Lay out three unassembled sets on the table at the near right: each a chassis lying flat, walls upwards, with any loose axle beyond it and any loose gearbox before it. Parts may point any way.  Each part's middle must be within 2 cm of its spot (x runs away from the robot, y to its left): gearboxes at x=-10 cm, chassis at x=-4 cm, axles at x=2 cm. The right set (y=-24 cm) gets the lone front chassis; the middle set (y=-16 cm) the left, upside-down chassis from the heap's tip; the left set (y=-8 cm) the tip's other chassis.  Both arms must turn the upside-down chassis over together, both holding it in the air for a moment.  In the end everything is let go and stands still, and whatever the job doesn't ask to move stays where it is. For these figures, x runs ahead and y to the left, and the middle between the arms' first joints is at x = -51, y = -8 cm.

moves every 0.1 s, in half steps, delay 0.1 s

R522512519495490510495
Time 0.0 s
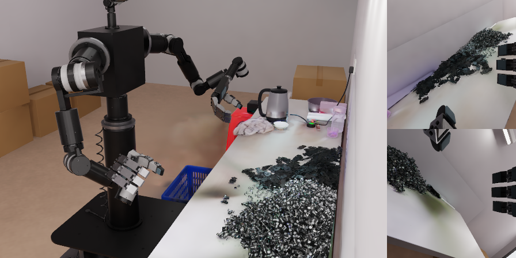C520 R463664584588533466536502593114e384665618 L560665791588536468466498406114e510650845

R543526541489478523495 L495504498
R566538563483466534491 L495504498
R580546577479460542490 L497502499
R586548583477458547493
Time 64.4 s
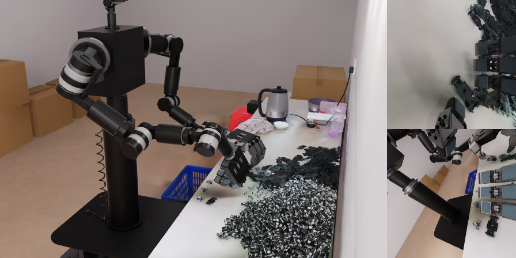C520 R528674649430503571500400504077e453636615 L563718723508599510599493486048e463661800

L500504500
L500504500
L500504500
L500504500
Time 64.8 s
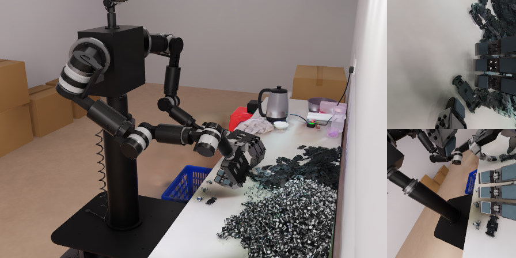C520 R528674649430503571500400504077e453636615 L563719723508599510599493486048e463661800

L501506502
L503506501
L502504499
L500504500
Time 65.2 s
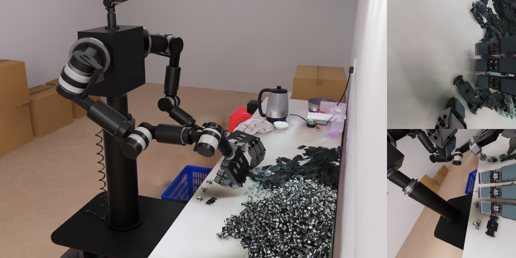C520 R528674649430503571500400504077e453636615 L563720723508599510599493486048e464661799

L500504500
L500504500
L500504500
L502504499
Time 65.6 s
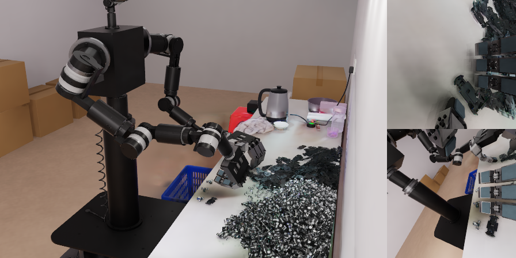C520 R528674649430503571500400504077e453636615 L563721723509599510599493486048e464661799

L500506500
L500506500
L500500500
L500500500
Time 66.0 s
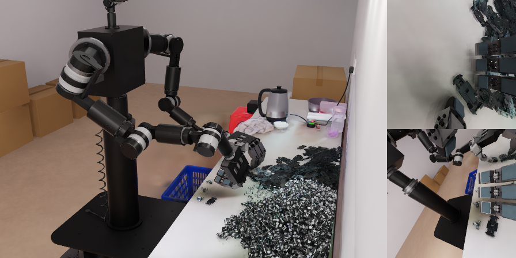C520 R528674649430503571500400504077e453636615 L564721722508599508599493487048e464661798

hold
hold
hold
L501502502499496498500
L503502501499496498493
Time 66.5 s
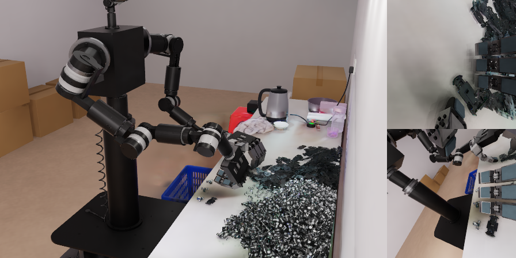C520 R528674649430503571500400504077e453636615 L564721722509599509599492487048e464661798

L502502499500498500493
L504504500501500502496
L504504500501500502495
L504504500
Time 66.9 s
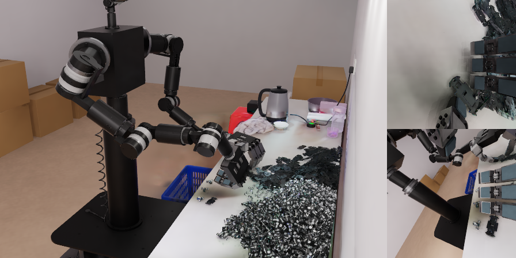C520 R528674649430503571500400504077e453636615 L564722722508599508599493488035e464661797

L504504500503498501500
L503504501503498503492
L501504502501500502492
L501504502501500502494
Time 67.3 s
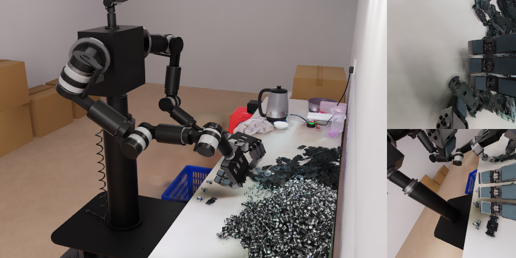C520 R528674649430503571500400504077e453636615 L564722721506599509599495488027e465660796

L501504502503500503492
L501504502
L503506501501500504500
L501504502
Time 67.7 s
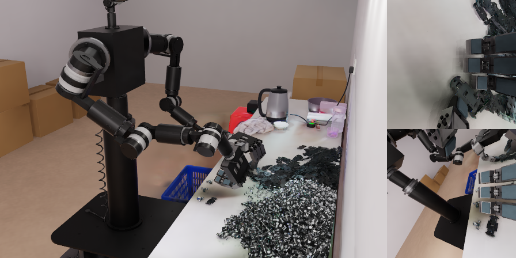C520 R528674649430503571500400504077e453636615 L565722721504599510599498488020e466661797

L501502504
hold
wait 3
L498498507
L497494514
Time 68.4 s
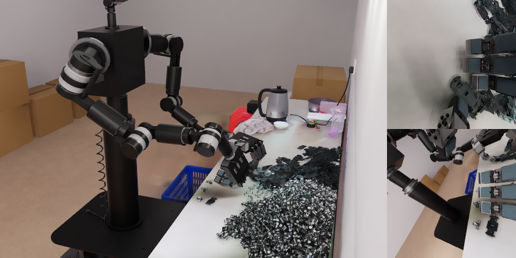C520 R528674649430503571500400504077e453636615 L565723722503599510599499488020e466661798

L493488515
L490482514
L491472510
L492464507
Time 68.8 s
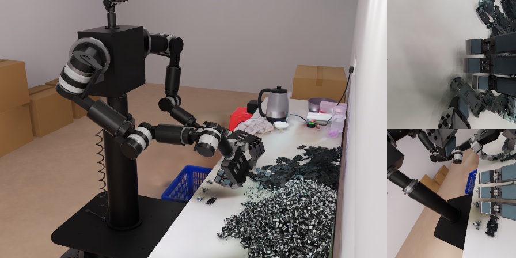C520 R528674649430503571500400504077e453636615 L563720725502599510599499488019e464662802

L497478503
L499496503
hold
hold
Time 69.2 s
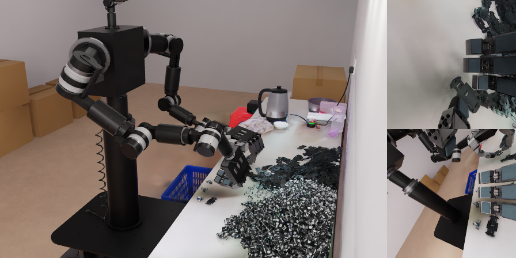C520 R528674649430503571500400504077e453636615 L563716725503599510599499488019e463663805

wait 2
L497470497500502496500
L495440493504506492500
L479432474510524475500
L466436461516540458500
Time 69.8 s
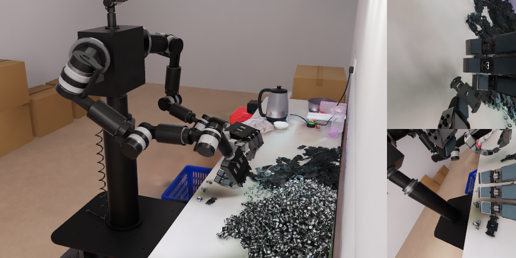C520 R528674649430503571500400504077e453636615 L561708724509599512598493483019e464663810

L457452452515546454500
L459470453517546453500
L458474450517548455500
L458472451517548453500
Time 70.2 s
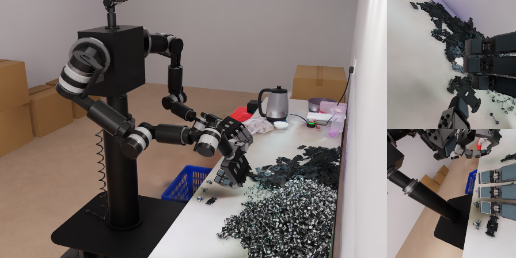C520 R528674649430503571500400504077e453636615 L554700715541590515584470455019e468664818

L461472453517546453500e545496513
L460474451517546453500
L460472451517548453500
L461472453517546453500
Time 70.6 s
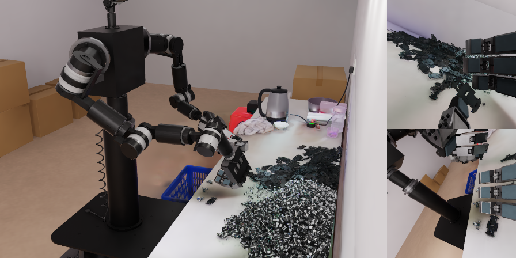C520 R528674649430503571500400504077e453636616 L544693703576565503543453423019e480663821

R481500524 L463472452517546453500
R462500548 L460472451517548453500
R456502555 L463470452516546451500
R461502549 L463472452517546453500
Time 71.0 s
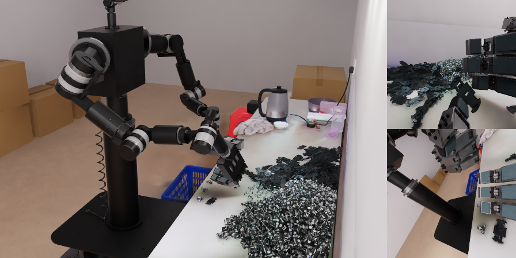C520 R523673654430503571500400504077e449640620 L535687693591537480498456410020e494659819

R476502528 L462472450517546453500
R492502507 L462470450516546451500e552466444
L462470450516548451500
L461470448517548453500
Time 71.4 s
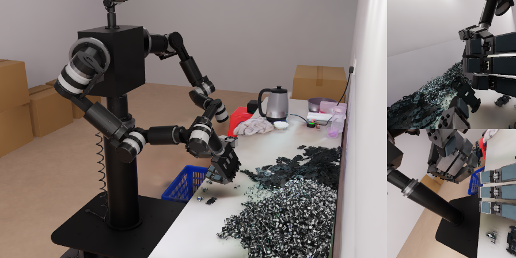C520 R519674660429502571501400504077e445644623 L526682683587509451454476414020e507651810

L462470450517546455500
L461470453515544454500
L471476462510534464500
L481482471508524476500
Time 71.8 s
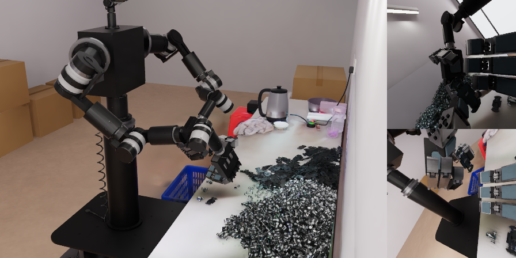C520 R519674660429503571501400504077e445644623 L518677673566491426426505433020e515642796

L491490486504512488500
L496496495
hold
hold
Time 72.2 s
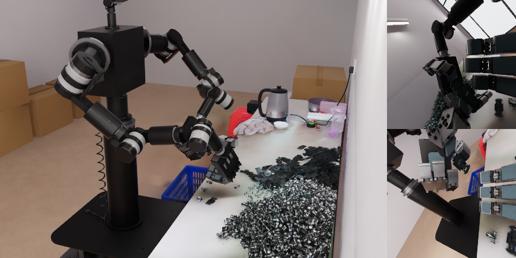C520 R519674660429503571501400504077e446644624 L516675670559487421422513439020e516638791

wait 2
R486494514497502510506
R474488527495506521506
R473490531495504515500
R476496528498500505500
R485498518
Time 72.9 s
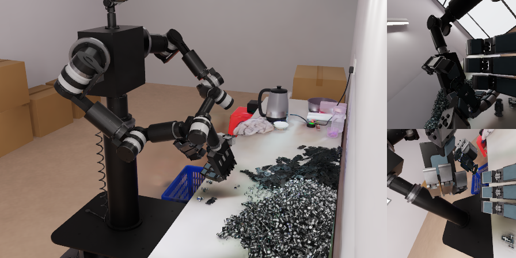C520 R515671664432498573510401507083e445644626 L516675670559487421422513439020e516638791

R496500506
hold
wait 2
R501502502500498500493
R503504503500496500493
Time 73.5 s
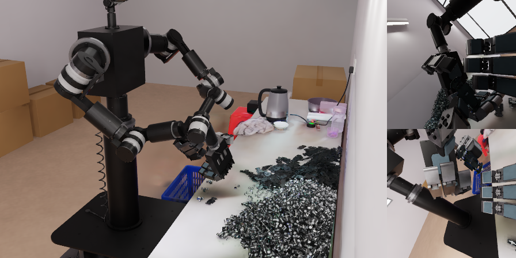C520 R514672666431497573511401506079e445645627 L516675670559487420422513439020e516638791

R503504503498498501495
R506504504497500499493
R504504505
R501502504
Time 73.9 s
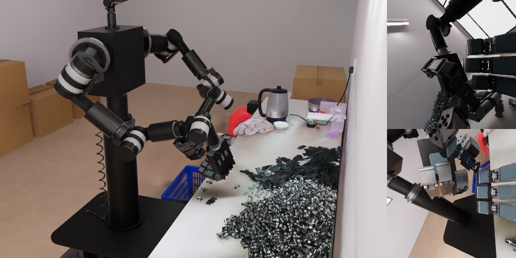C520 R514673666430498572510401508070e445644628 L516674670559487421422513439020e516638791

R500502504500500500491
R499502503500500500491
R499500503503500501494
R499500503503498501493
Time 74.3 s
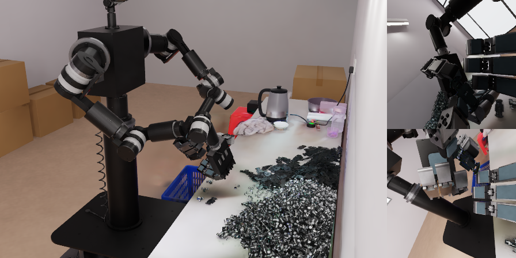C520 R515673667431499572510401508057e445644628 L516674670559487421422513439020e516638791

hold
hold
hold
hold
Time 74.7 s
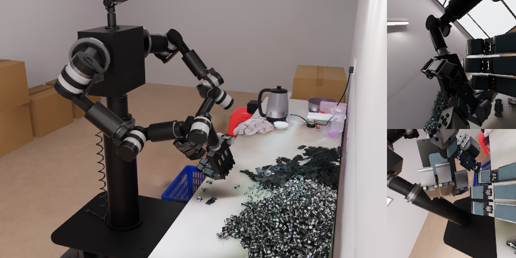C520 R514673667430497572511401507054e445644628 L516675670559487421422513439020e516638791

hold
hold
L500498500500500500531
L500498500500500500531
L500500500500500500510
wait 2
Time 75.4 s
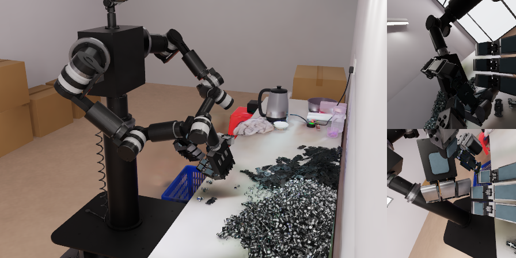C520 R514673667430497571511401507054e445644628 L516675670559487421422513439050e516638792

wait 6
L482500522
L467500542
L467506566498496507500
L473506581495488515500
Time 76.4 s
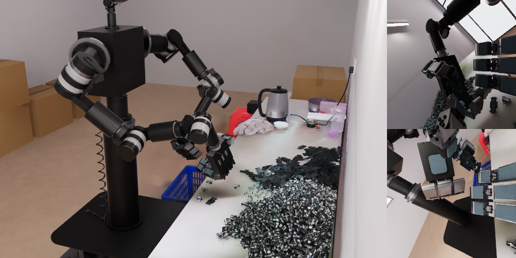C520 R514673667430497571511401507054e445644628 L512675676560488421422513439050e516641798

L503512593488474530500
L531516600482464543500
L543522597482458549500
L544522590482458549500e441534616
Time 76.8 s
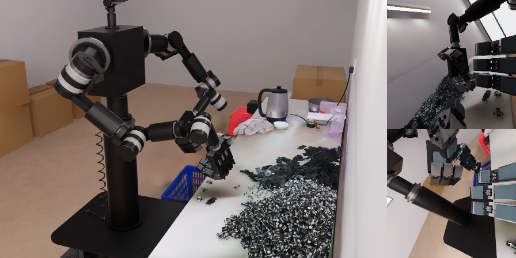C520 R514673667430497571511401507054e445644628 L514677695577497436436488424050e512649822

L547522568480458550506e431532583
L549526552480458550506
R504510499486502490500 L555526533480458550507
R507522497471504481500 L559530521480458550507
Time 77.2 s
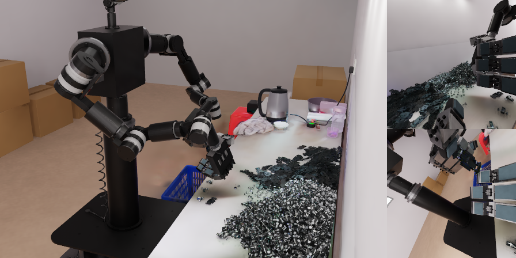C520 R515673667430500572509401509054e444645629 L525681708590520461472458414059e499655838

R509536497455504472500 L560528507480458550509
R511544494446504465500 L560528501480458550507
R511546494444504463500 L563526496480458550509
R511548494441504462500 L563526496480458550508
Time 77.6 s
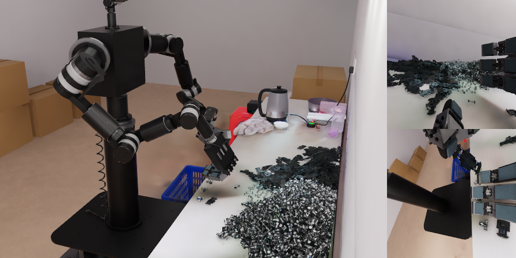C520 R517680666437539568489410541054e436651633 L538686709586548483516443419073e486661833

R512548493441504462500 L564524493478458549509
R512548493441504462500 L562526494478458549507e448512423
R511548494441504462500 L562528494480458550510
R511548494441504462500 L564528493480458550508
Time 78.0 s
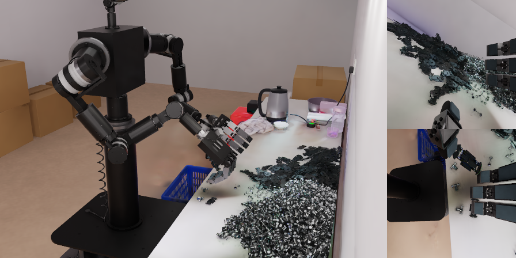C520 R520691664457579544470441575054e423657639 L552692709566575498560447440088e476663820

R512556491439504463500 L564544493479460546509
R512560491439502463500 L559566493480462544506
R510568492448502470500 L534564494487476528500
R508574493459502475500 L513554495494490513500
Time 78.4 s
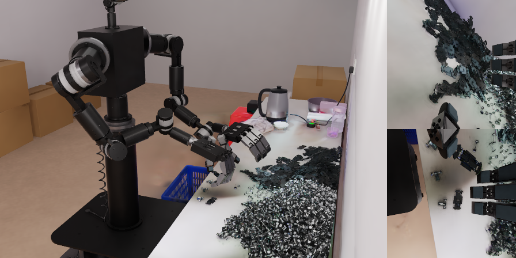C520 R523704663482598508464485592055e415659644 L564704708538592501587464467099e472662803

R506566493475500486500 L506530498498496505500
R503554497488500496500 L503504497
R502528499 L500498500
R501506502
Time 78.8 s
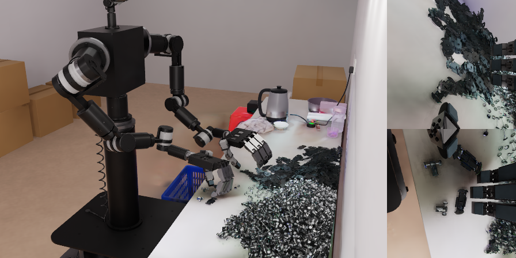C520 R523717662490599494464502593055e418657649 L565709707534594501590468470099e473661798

hold
hold
hold
R500510500
R500520500
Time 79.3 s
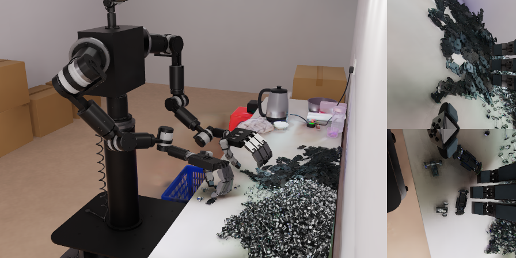C520 R524718663490599493464503593055e419656650 L565709707534594501590468470099e473661798

R500522500
R500520500
R498508501500500500514
R497498503500500500514
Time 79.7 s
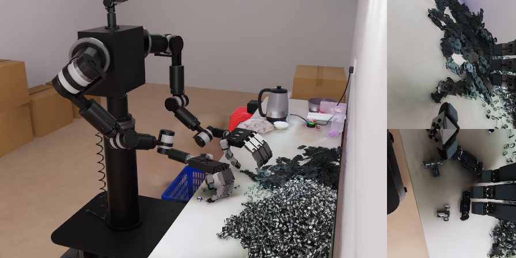C520 R524721663491599493464503593059e421655651 L565709707534594501590468470099e473661798

R495498504500500500514
R497496503500500500509
R499482503
R498470501
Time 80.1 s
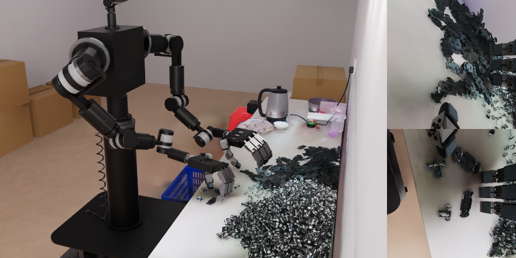C520 R523720664491599493464503593078e420656651 L565709707534594501590468470099e473661798

R499468498
R499472498e496510478
R500484500e501506485
hold
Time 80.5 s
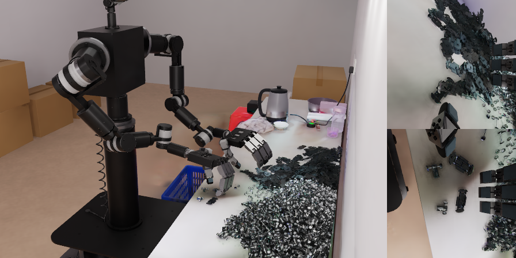C520 R523714664491599493464503593078e418658648 L565709707534594501590468470099e473661798

hold
hold
R495492474500492500500 L517516500
R489484448500486500500 L535532502
R482480413497478499490 L526530501
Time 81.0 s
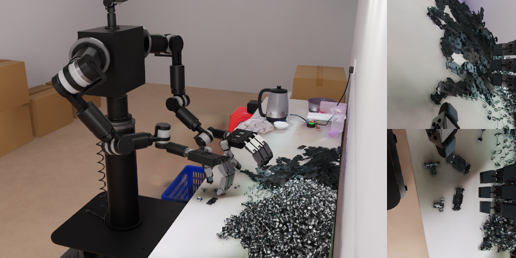C520 R523712661491599493460503592078e415660641 L567712707534594501590467470099e476660797

R479472393497472499490 L510522498
R477470382497470499495 L502514499
R477468382497470499492
R475468381497470499495
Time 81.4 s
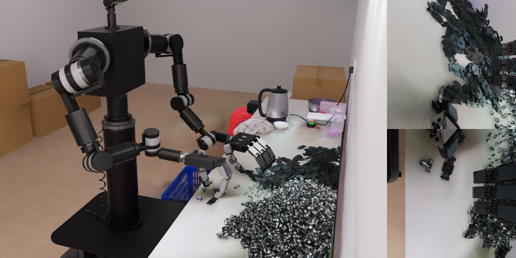C520 R519705639494599490442505582061e402663611 L570715707535594500590467470099e481658794

R477468381497470499493 Le496498489
R478470384496472500495 Le496498489
R480468388496472500493e451430380
R482476413497478499500e458444417
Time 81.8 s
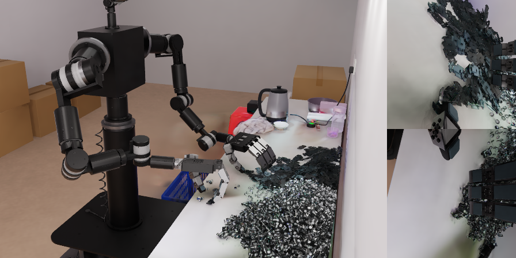C520 R514698616498599487426507567048e392654581 L570715708535594500590467471099e481658793

R487482437497486499500
R493492470498492501500
R498498490
hold
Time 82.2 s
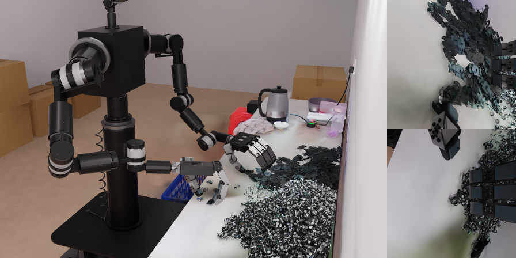C520 R512695605500599486420508560048e387646570 L570715708535594500590467471099e481658793

hold
hold
L493504503
L486508503501500502500
L477506507502500506500
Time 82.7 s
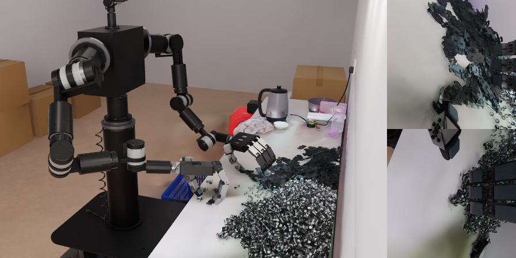C520 R512695605500599486420508560048e387646570 L569715708535594500590467471099e480658794

L467504510503500507500
L464508511503500507500
L464506511503502507500
L466506511502502506500
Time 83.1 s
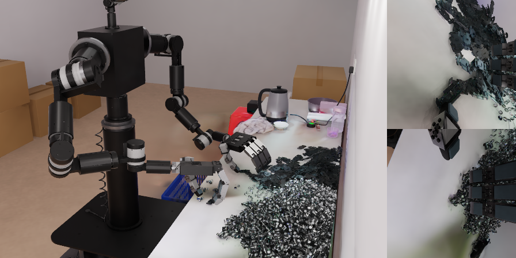C520 R512695605500599486420508560048e387646570 L563716710530595502591472470099e473660797

L468506512502500506500
L483502506
L494504502
hold
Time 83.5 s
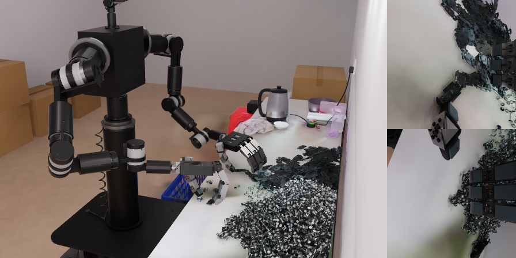C520 R512695605500599486420508560048e387646570 L559716711527596502592475470099e469661800

hold
L498488501
L500476500
L514478503500500496500
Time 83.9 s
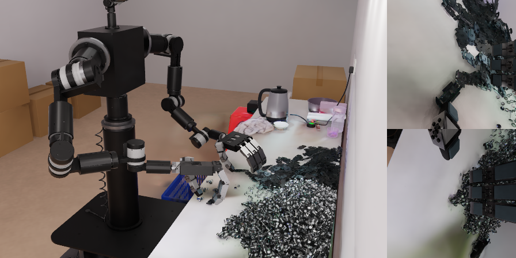C520 R512695605500599486420508560048e387646570 L558716711526596503592476470099e468661800

L526482505499500492500
L532494505497500491500
L532506505497500491500
L518514504
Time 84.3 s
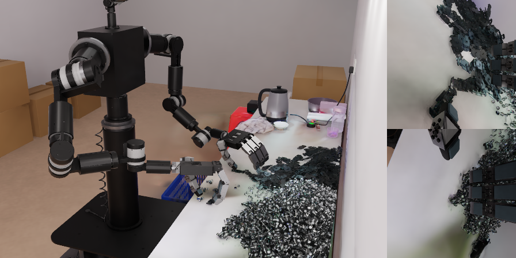C520 R512695605500599486420508560048e387646570 L562714712532595502590470469099e470661800

L506516500
L502510499
hold
hold
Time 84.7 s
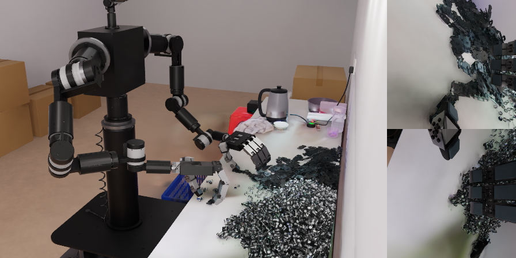C520 R512695605500599486420508560048e387646570 L564715712533594501590468470099e474661799

hold
L492506501
L484512502501500504500
L467510497503504507500
L455508493503506509500
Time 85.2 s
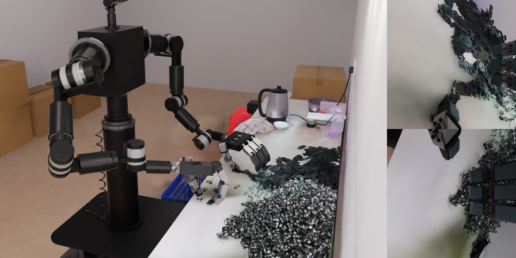C520 R512695605500599486420508560048e387646570 L563716712532595501590469470099e473661799

L455506472503506507500
L463506452502508506500
L469504439501510504500
L472502436501510502500
